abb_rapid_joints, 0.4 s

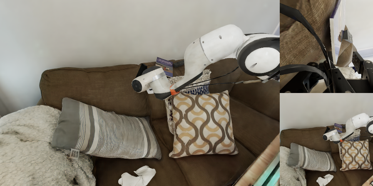R joints 25 69 1 -63 -84 100 -122, 782 95 535, 47 -86 -21, -16 -31 94, 41. Camera 144 674 947, 69 -45 -57, -51 -86 5
MoveAbsJ [24.5,68.7,0.7,-63.3,-84.5,100.3,-122.5], vmax, fine, tool0;
g_MoveTo 40.7;

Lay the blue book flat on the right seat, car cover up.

MoveAbsJ [25.0,69.3,0.0,-62.2,-84.6,100.1,-122.3], vmax, fine, tool0;
g_MoveTo 41.2;
